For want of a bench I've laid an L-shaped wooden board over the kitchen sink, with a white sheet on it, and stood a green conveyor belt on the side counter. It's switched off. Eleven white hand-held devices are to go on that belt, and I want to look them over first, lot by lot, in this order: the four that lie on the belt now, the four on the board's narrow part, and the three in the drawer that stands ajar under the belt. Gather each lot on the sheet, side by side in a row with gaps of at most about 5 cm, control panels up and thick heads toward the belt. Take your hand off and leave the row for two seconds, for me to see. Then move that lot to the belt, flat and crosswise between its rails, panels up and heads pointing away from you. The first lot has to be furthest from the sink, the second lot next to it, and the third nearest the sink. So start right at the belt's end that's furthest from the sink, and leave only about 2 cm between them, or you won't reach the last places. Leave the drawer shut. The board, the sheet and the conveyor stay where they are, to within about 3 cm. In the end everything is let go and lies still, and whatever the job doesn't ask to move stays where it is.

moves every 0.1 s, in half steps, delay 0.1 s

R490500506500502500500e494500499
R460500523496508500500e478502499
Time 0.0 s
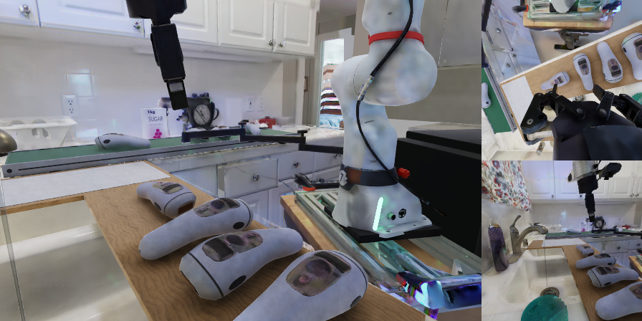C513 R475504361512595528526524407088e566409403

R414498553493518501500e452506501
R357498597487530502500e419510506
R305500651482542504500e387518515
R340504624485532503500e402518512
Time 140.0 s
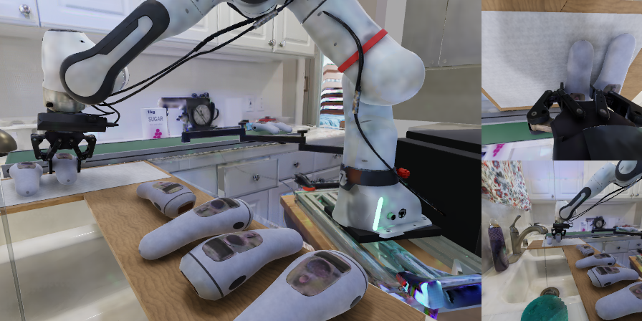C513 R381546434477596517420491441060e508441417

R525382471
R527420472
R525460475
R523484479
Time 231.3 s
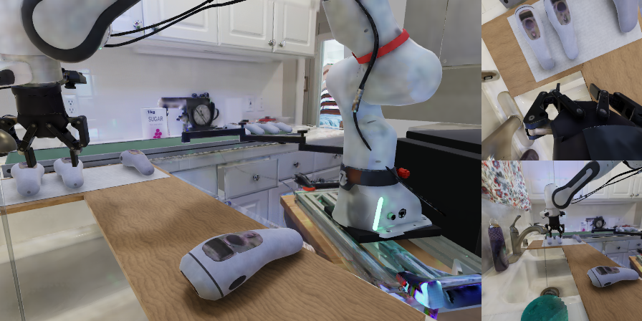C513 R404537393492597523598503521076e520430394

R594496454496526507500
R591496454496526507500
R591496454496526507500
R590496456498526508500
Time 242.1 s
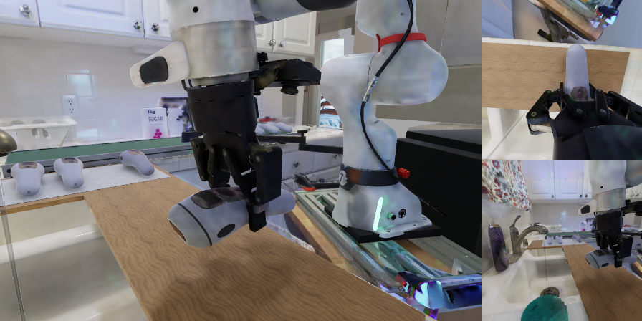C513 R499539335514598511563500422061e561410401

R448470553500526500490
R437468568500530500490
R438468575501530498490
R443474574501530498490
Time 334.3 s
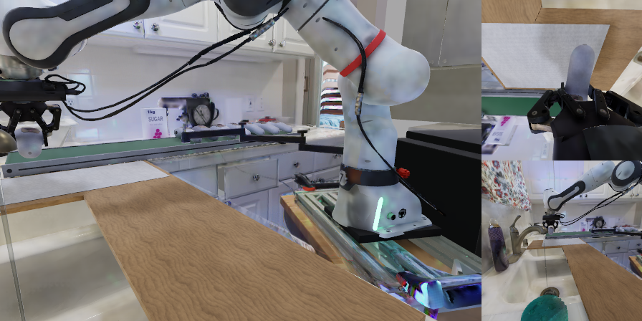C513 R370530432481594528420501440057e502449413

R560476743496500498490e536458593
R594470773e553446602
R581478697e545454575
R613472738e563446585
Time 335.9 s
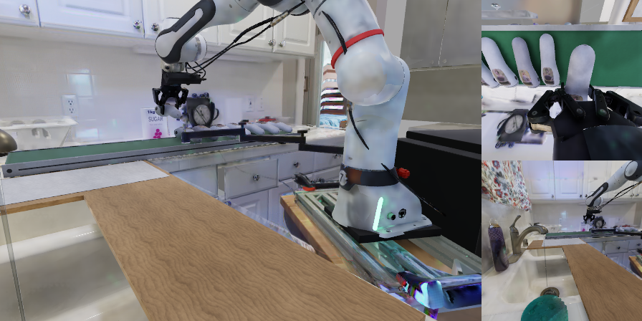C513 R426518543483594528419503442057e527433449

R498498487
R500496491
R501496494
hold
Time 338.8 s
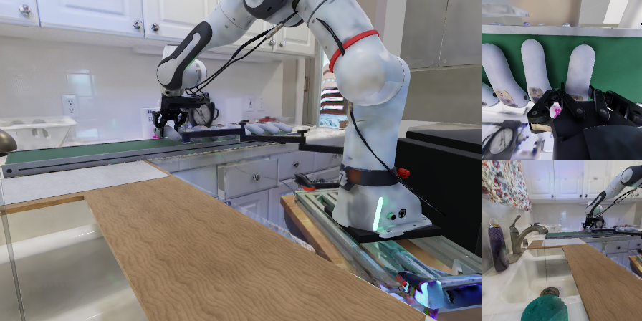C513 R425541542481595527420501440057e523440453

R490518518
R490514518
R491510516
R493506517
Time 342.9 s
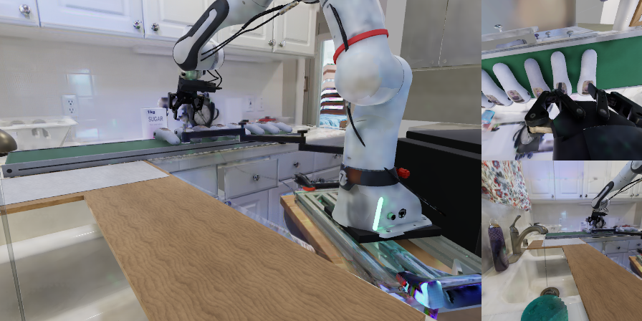C513 R442524543478594527412493454068e536426446

R592498503493526526500
R591494505494524524500
R593492506494522524500
R595490506494522524500
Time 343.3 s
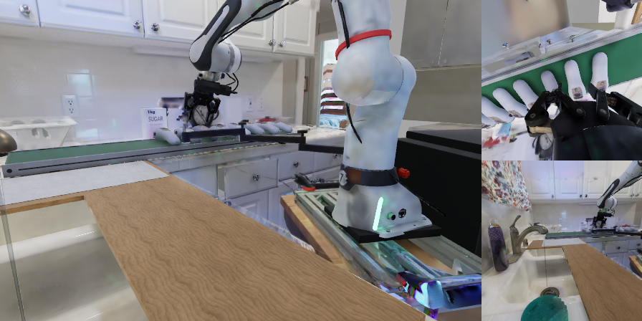C513 R458525544472593525407481469068e545420443

R591490509494522524500
R594490511495522522500
R593490513495522522500
R593490514496522520500
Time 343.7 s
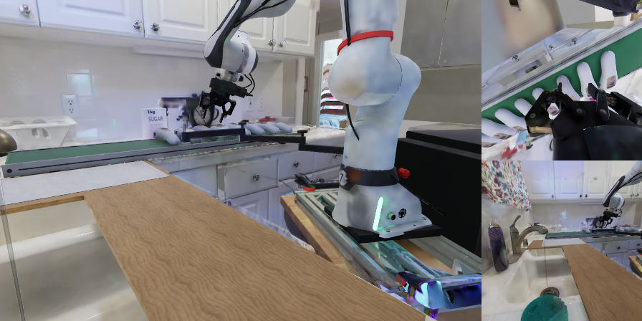C513 R473525544466591523406470482068e551416440

R593490517496524520500
R595490518496524520500
R592490519494524519500
R594490520494524519500
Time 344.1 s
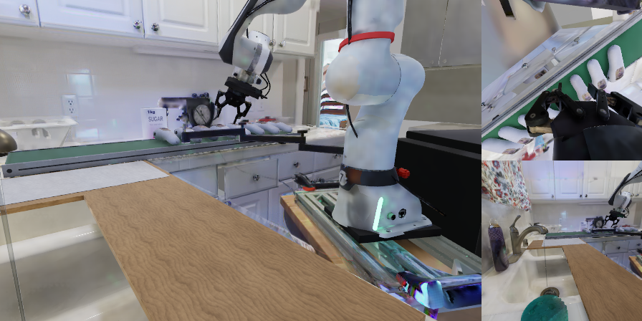C513 R485525545462590522408462494068e556414438

R595490518491522520500
R593490517491522520500
R595492518489522519500
R597496519489522519500
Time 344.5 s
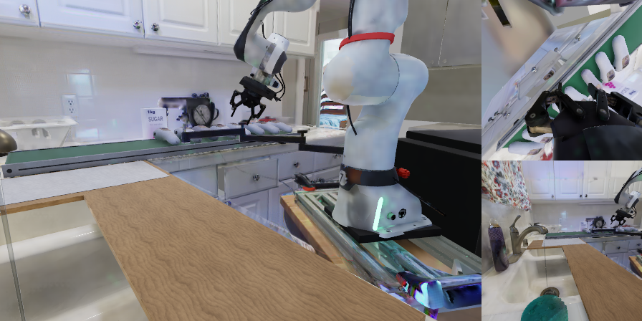C513 R501525546456587522412453509068e561413435

R594500520489522519500
R589514524489522519500
R587526529489522519500
R581534531488520518500
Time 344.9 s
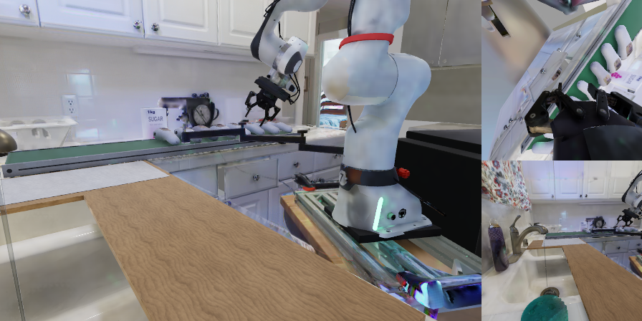C513 R513527547452585521417448521068e564412435

R571550537488522518500
R563566544488522518500
R555578549488522518500
R551588553486522517500
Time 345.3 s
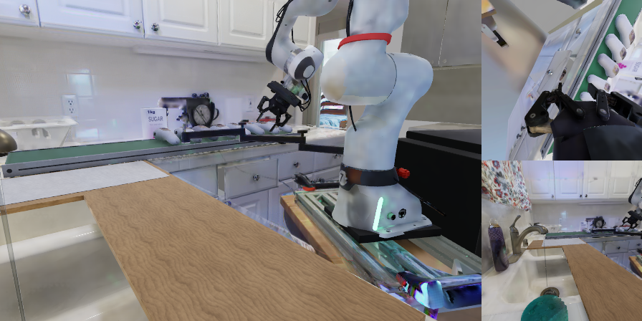C513 R524534548446582520426443536068e565414440

R547592560486522517500
R544590565486520517500
R542592569486520517500
R542594569486522517500
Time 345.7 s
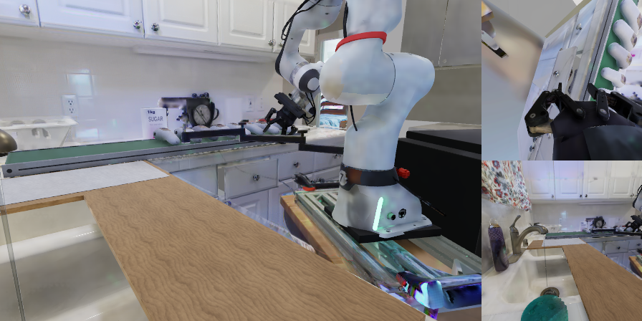C513 R530546550442579518435441548068e565418450

R542590569489520517500
R533572560493516512500
R530562558494514511500
R526554553495512509500
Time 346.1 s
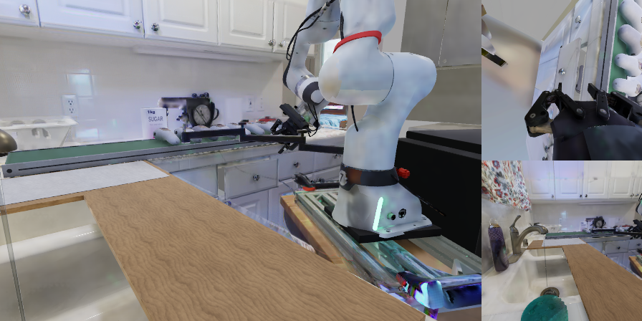C513 R535556553438577517443441557068e566423458

R525546550495512509500
R524544548496512507500
R523540545496510507500
R522536544497510505500
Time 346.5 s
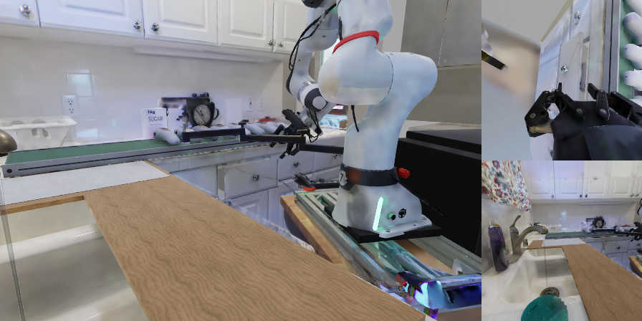C513 R537561556436575516447442561068e566427464

R520532543497510505500
R519530540497510505500
R519530540497510505500
R518528537497510505500
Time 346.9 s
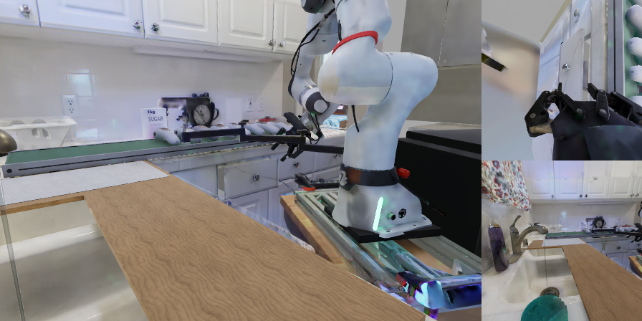C513 R538564557435575516449442563068e567429466

R516524536500510504500
R515520535501508503500
R513516535501508503500
R512512532501506503500
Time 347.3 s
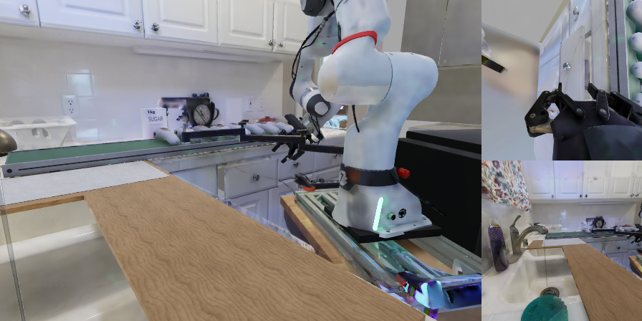C513 R539566557435574516450442565068e567431468

R512512532501506503500
R512512532501506503500
R512512527
R508512518
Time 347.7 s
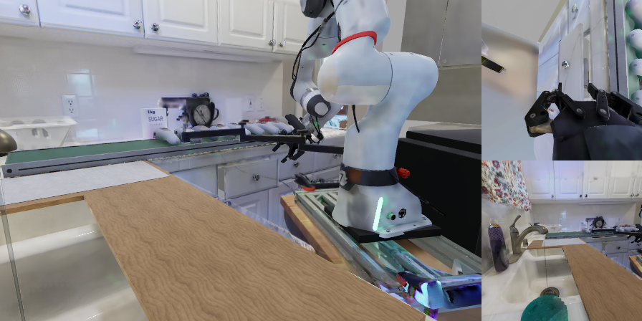C513 R540567560434573518452442566068e567432469

R503508511
R498502504
R496498500
R497494496
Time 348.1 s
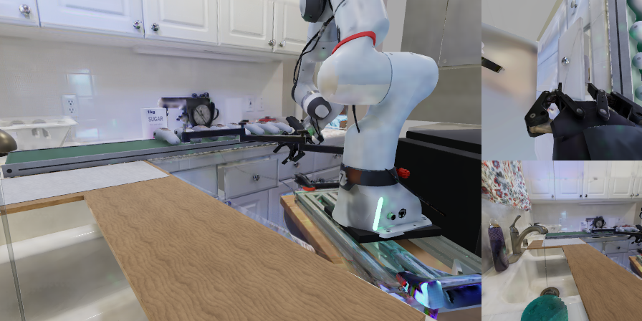C513 R541568562434573518453441566068e568434471

R497494496
R498496495
R498496495
R498496495
R498496495
R498496495
R498496495
R498496495
R500496496
R500496496
R500498496
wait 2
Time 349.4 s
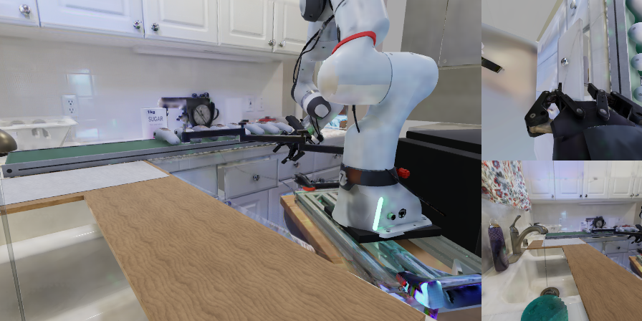C513 R540568561434573518453441566068e567433471

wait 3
R487516523
R472530542
R463550559
R455570573
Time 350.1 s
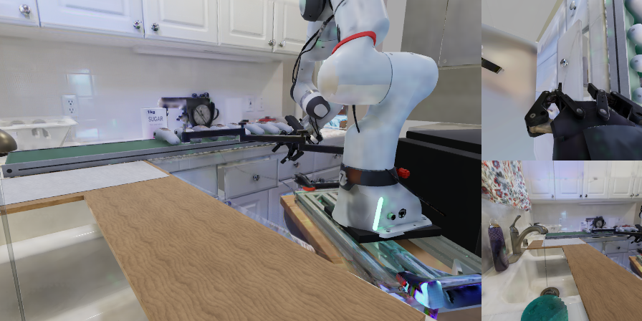C513 R538568562434573518453441566068e567434471

R464582569
R472584562
R484574553
R490560547
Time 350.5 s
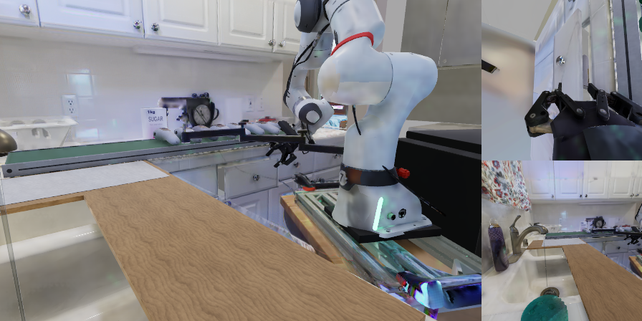C513 R532575568434573517452441566068e565440476

R496546541
R496538537
R501530523
R508526511
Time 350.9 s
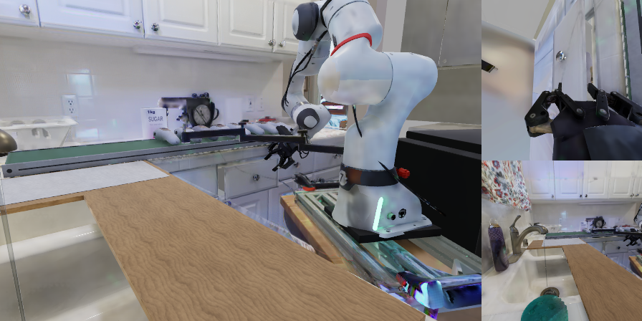C513 R531579571434573517452441566068e564445480

R522522489
R533520473
R550518450500502496500
R568518426497500494500
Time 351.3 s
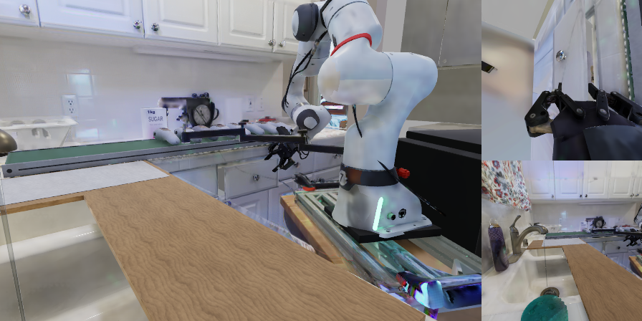C513 R532580570433573518454441566068e565444479

R572518419495500493500
R581518407492498489500
R584518402489498487500
R580518409489496487500
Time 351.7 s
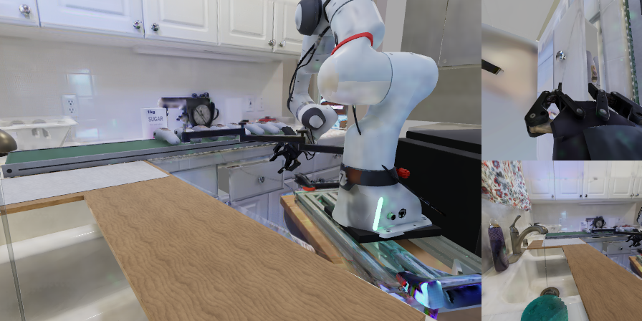C513 R539580561435574517454444569068e566440476

R582518406489496487500
R584518402487496486500
R577518410489496487500
R580520405487496486500
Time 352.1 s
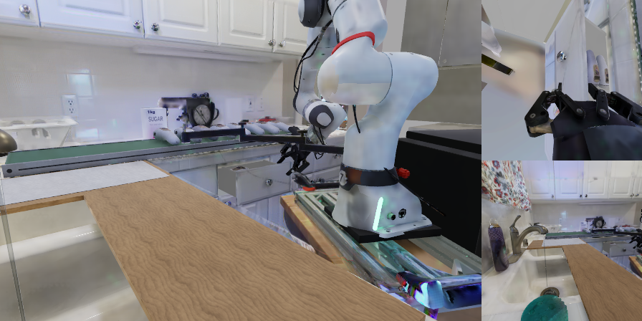C513 R545579552437577513452448571068e567436473

R582520401487496486500
R577520410487496486500
R580520405485496485500
R582520401484496487500
